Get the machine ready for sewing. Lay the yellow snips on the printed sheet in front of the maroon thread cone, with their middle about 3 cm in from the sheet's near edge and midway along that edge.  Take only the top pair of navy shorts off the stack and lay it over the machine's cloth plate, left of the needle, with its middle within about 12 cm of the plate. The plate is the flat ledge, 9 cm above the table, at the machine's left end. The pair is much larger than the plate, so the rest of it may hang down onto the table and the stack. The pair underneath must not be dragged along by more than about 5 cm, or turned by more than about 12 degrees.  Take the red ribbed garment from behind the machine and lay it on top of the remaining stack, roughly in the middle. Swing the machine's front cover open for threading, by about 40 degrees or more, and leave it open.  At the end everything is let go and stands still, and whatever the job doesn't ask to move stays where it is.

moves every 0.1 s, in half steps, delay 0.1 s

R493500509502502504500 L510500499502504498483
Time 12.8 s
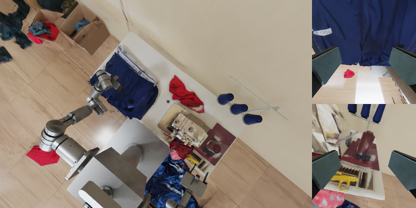C583 R581791174559537572581473448082e505768068 L432791318501600502580500440082e402765287

R485508513499504508500 L520496498504510498484
R481506516501504510500 L522496496504512498493
R487506511501504508500e524504498 L514498497502508498500
R487506511499504508500e530504496 L514498497502506498500
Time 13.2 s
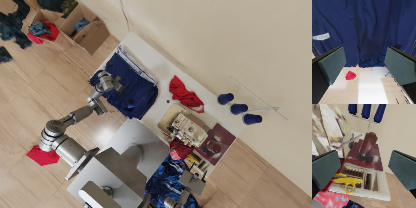C583 R578790178558538572581478446082e505770070 L435790317503600504576500435067e403765286

R485508515499502508500 L520496498504508496500
R482508521501504510500 L524496496504510496500
R482506519501506510500 L522498496504512496500e495496508
R480504518501504508500 L522498496504512496500e493496509
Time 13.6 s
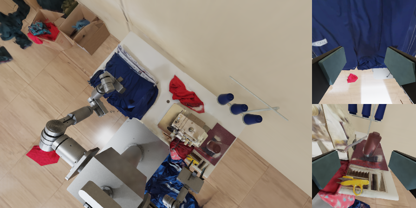C583 R576790182558540571581484443082e508772072 L440790316506600505571499430066e404765286

R481506516501504510500e505512516 L520496498506510498500
R485508513501504508500e511510513 L518496497504508498500
R485506515500504506500 L518498497504508498500
R483508517499504508500 L520498498504510498500
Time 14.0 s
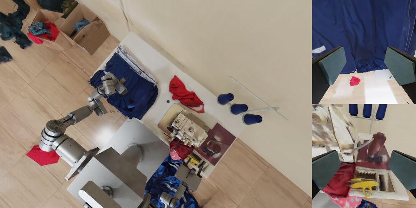C583 R572790186558542570579491440082e507775078 L445790315509599508566501425066e404765287

R480506520501504510500 L522496496504510496500
R482508519501504510500 L522496496504510496500
R482508519501504510500 L522498496504512498500
R481508516499504510500 L522496496504512498500
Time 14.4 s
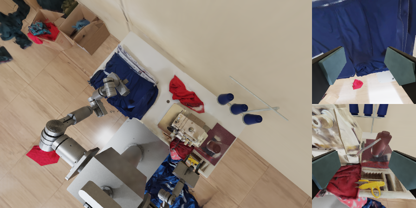C583 R568789190557544569578497438082e505777083 L449789314511599510560501420066e404764287

R483506515499504508500 L518496497504508498500
R483508515 L518498497504508496500e495496508
R481510516 L518498497504510496500e495496508
R480510518e499504514 L516498499504510498500
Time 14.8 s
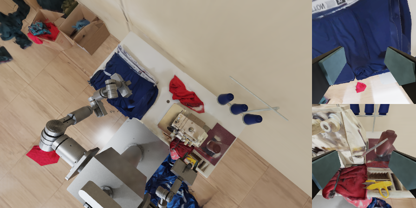C583 R565789194556545569577501436082e502779088 L454789313515598511554502416066e405764287

R480510518e503504512 L520496498504510498500
R480510518 L520496496504508498500
R480510518 L520496496504508498500
R480510518 L520498498504510498500
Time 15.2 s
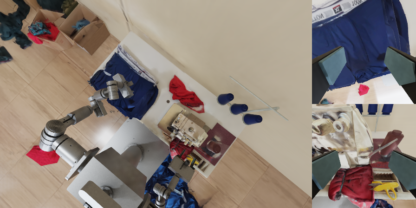C583 R561789199556546569577501436082e501780092 L458789312517598513549503413066e405764287

R485510511 L514498499502508498500
R485510511e512504503 L514496497502506498500
R483510515e515506507 L518496497504508496500
R480510518 L520498498504510496500
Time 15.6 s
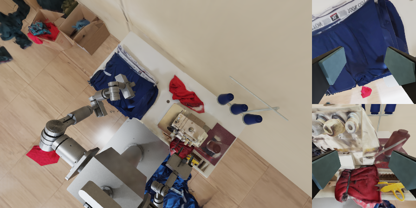C583 R558789203556546569577502436082e500780096 L462789312520597514544504410066e406763287

R480510518 L520498496504510498500
R481510516 L520496496504510498500
R481510516e511506511 L520496498504510498500
R478512518e517508511 L520496498504510496500
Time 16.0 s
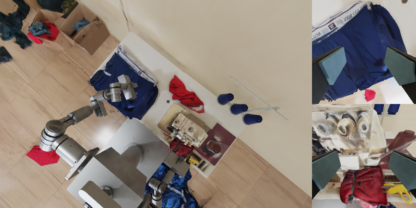C583 R554790207556546569577502436082e500781099 L466788311523596515537506407066e407763287

R487510513 L514498497502506498500
R487510511 L512498497502506498500
R483510515 L518498497504508498500
R479510516e515506515 L520498498504510498500e511500493
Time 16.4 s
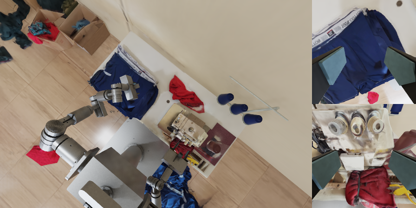C583 R551790211556546569577501436082e502782102 L470788310525596515532507405066e408763287

R481510516e521508516 L520498498504510496500
R482510519 L520498496504510496500
R480510518 L520498496504510498500
R480510518 L520498498504508498500
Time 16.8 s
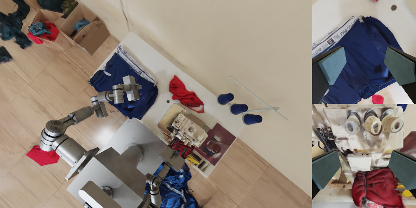C583 R546791215556546569577501436082e504783107 L474788309529594516524509403066e409763286

R487510511e523506514 L512498499502506498500
R494508502e534508505 L516498497504508498500
R500508498 L524500496506512497500
R500508498 L526500496504514496500
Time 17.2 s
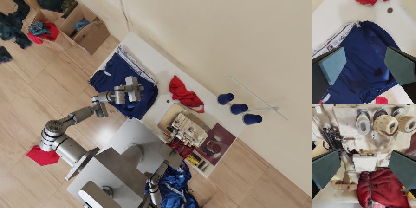C583 R544791218556546569577502436082e506784110 L479788308532593516517511402066e410762286

R500508496 L526500496504514496500
R500510496e522504498 L526500496506512497500
R500510496e528506500 L518500497504508498500
R500504498 L518502497504510498500
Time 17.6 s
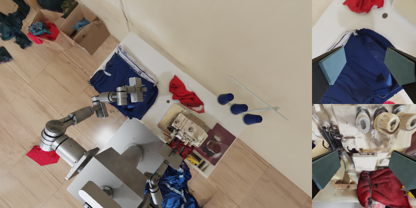C583 R544791218556547569577501436082e508785110 L484788307536592516510514401066e410762286

L524502496504512496500
L527504494504512496500
L526504496506512497500
Re526504502 L526502496506512497500
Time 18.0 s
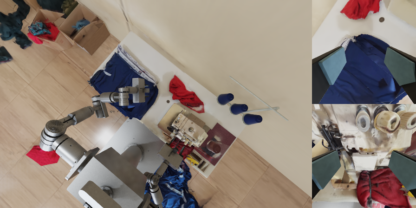C583 R544792217556547568577501436082e509785110 L489789306539591516501516401066e411762286

Re526504502 L518502497504510498500
L518504497504508498500
L524504496506510497500
L526506496508512497500
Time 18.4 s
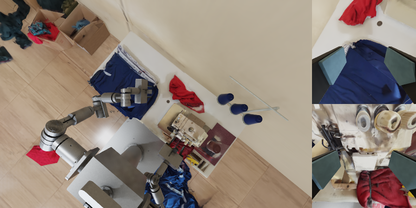C583 R544792217556547568577501436082e512785111 L494790305543589515494520402066e412761286

L526508496506510497500
Re520502502 L524506496506510497500
Re520502502 L524506496506510497500
L514504497504506498500
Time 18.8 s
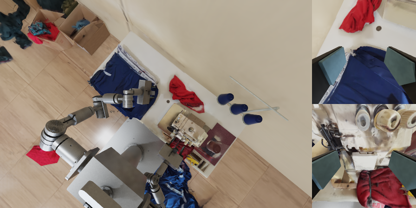C583 R544792217556547568577501436082e513786111 L500791305547587516487525404066e412761286

L514504497504506500500
L522508498506510498500
L524510496508510497500
L524510496508510497500
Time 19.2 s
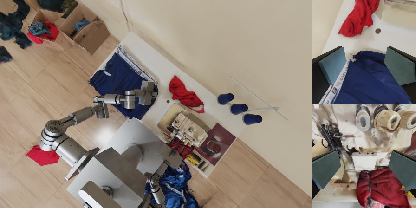C583 R544792217556547568577501436082e514786111 L504793304549586516482528406066e413761285

L525510494506512497500
Re514502501 L524510496506510498500
Re514502501 L514506499504506500500
L514506497504506498500
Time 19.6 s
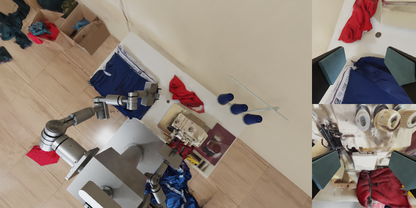C583 R544792217556547568577501436082e515786112 L509796303552584516476533409066e414761285

L522510498506508497500
L524512498506510497500
L522512496506510497500
L522512496506510498500
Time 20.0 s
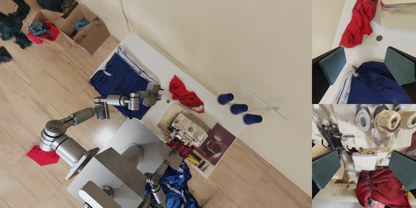C583 R544792217556547568577501436082e516786112 L514798302555582516471537412066e415761284

L524512496506510498500
L516508497504508498500
L516508497504508498500
L522510498506510497500
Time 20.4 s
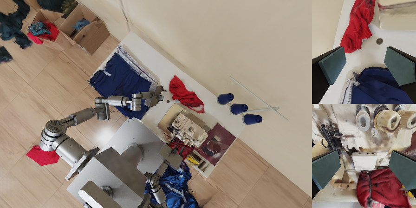C583 R544792217556547568577501436082e516786112 L518801301557580515466540415066e416761283

Re512500501 L522512498508510497500
Re512502501 L522512498506510498500
L522510496506510498500
L520508498506508497500
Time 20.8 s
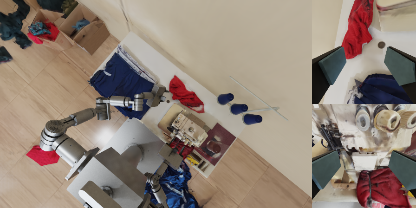C583 R544792217556547568577501436082e517786112 L524803300561578514460545420066e418761283

L516510497504506496500
L514508497504506498500
L514506499504506498500
L514504499504506498500
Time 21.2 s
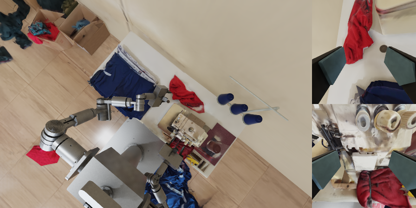C583 R544792217556547568577501436082e517786112 L527805300563576513457549424066e419760282

L512504499504506500500
L512504499504504500500
L510504499504504498500
L508504499
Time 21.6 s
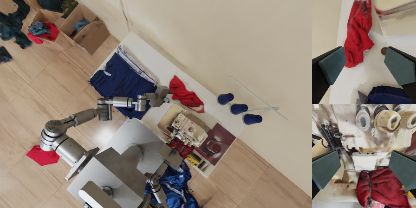C583 R544792217556547568577501436082e517786112 L530806299564576513455551426066e420759281

L508502499502504498500
L508502499
L506502500502502500500
L506500500504504500500
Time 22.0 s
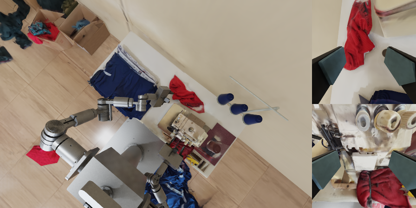C583 R544792217556547568577501436082e517786112 L531808299565575512454552428066e421759281

L506500500
L504502500
L504500498
L504500498502502498500
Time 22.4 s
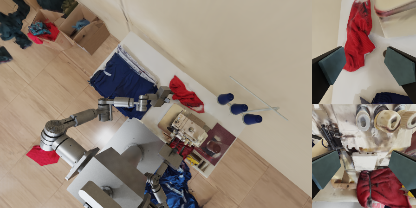C583 R544792217556547568577501436082e517786112 L532808299565575512453552429066e422759281

L506500500
L504502500502502500500
Re510500501 L504500500
Re510500501 L504500500502502500500
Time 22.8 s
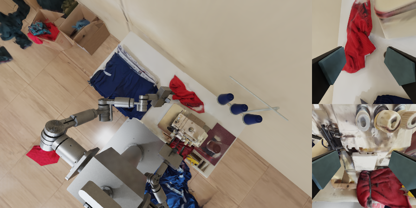C583 R544792217556547568577501436082e517786112 L533809299566574512453553430066e422759281

L506500500
L504500500502504500500
L504500498
L504500500
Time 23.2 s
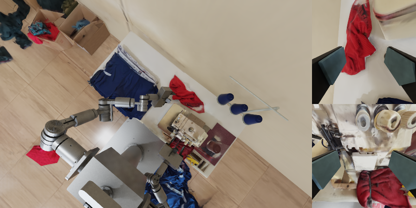C583 R544792217556547568577501436082e518786113 L534809298566574511451554431066e423758280

hold
hold
hold
hold
L502500500500500498473
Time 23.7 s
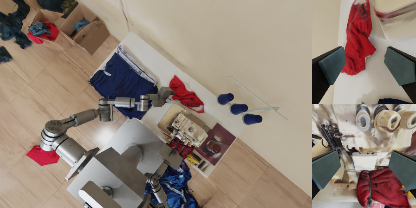C583 R544792217556547568577501436082e518786113 L534809298566574511451554432066e423758280

L502502500500500498473
L502504500500500500487
L502504500
L504504500
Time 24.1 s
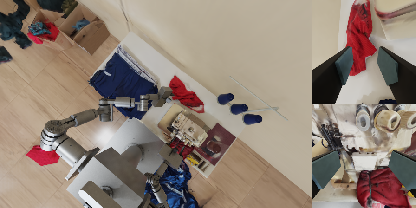C583 R544792217556547568577501436082e518786113 L534809298566574511451554432041e423758280

L504504500
L502504500
L502504500
L504504500
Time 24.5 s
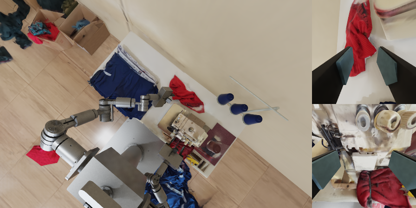C583 R544792217556547568577501436082e518786113 L535811298566574511451554432040e424758280

L504504500
L504502500
L504504500
L504504500
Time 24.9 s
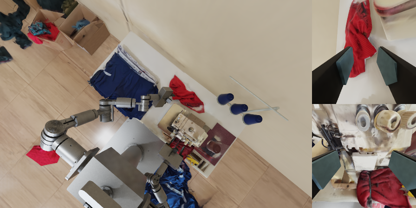C583 R544792217556547568577501436082e518786113 L535811298566574511451554432040e424758280

L502504500
L502504500
L504504500
L504504500
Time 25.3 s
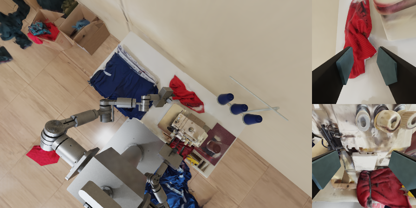C583 R544792217556547568577501436082e518786113 L536812298566574511451554432040e425757279

hold
L502502500
L504504500
L504504500
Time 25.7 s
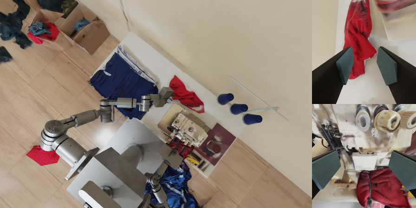C583 R544792217556547568577501436082e518786113 L536813298566574511451554432040e425757279

L504504498
L504504498
L502504500
L502504500
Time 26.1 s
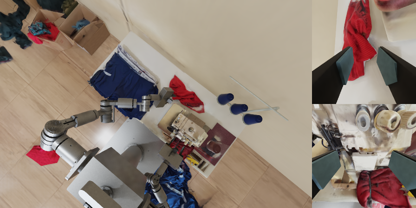C583 R544792217556547568577501436082e518786113 L537814298566574511451554432040e426757278

L504504500
L504504500
L504504500
L504504500
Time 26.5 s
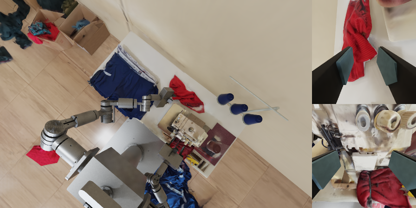C583 R544792217556547568577501436082e518786113 L537815298566574511451554432040e427756278

hold
hold
L502502500
L504504500
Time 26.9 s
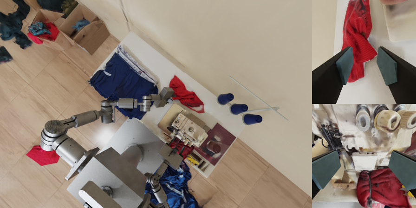C583 R544792217556547568577501436082e518786113 L538815298566574511451555432040e427756278

L502506500
L502506500
L502506500
L502504500
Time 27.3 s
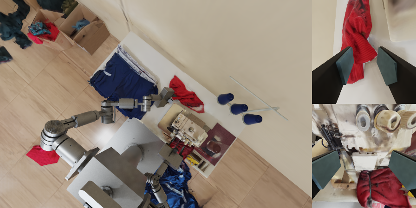C583 R544792217556547568577501436082e518786113 L538816298566574511451555432040e428756277

L502504500
L504504500
L504504500
hold
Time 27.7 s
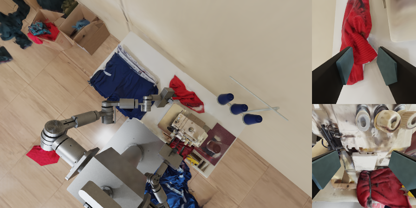C583 R544792217556547568577501436082e518786113 L539817298566574511451555432040e428756277

L500504500
L500506500
L500506500
L500506500
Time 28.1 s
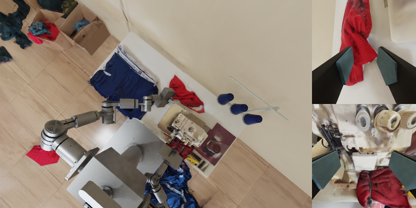C583 R544792217556547568577501436082e518786113 L539817298567574511451555432040e429755277

L502506500
L502504500
L500504500
L500504500
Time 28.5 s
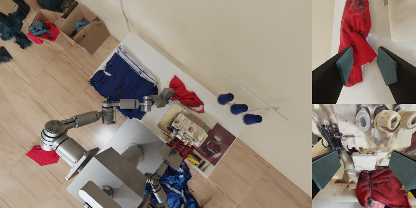C583 R544792217556547568577501436082e518786113 L539818298567574511451555432040e429755276

L500504500
L500504500
L500506500
L500506500
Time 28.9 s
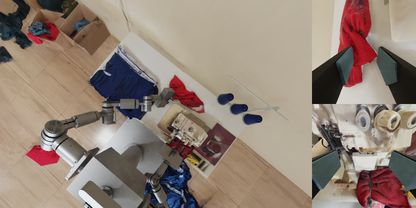C583 R544792217556547568577501436082e518786113 L539819299567574511451555432040e429755276

L500506500
L500506500
L500506500
L500504500
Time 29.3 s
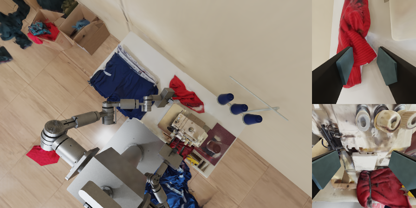C583 R544792217556547568577501436082e518786113 L539820299567574511451555432040e430755276

L500504500
L502506500
L502506500
L500504500
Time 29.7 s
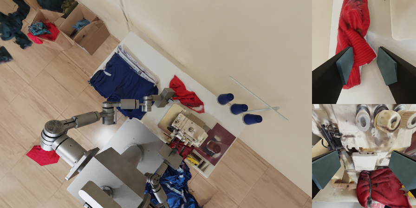C583 R544792217556547568577501436082e518786113 L539821299567574512451555432040e430755275

L500500500
hold
hold
hold
R504510504 L500504500500500500490
